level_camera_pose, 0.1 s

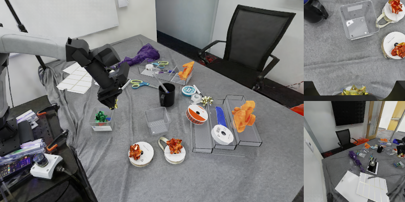R -195 480 522, 41 91 -4, -1 -4 -100, 46. Camera 623, -4 67 74, 100 6 0
R451620381541591496499496400046

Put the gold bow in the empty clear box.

R452617381539592497502496400043
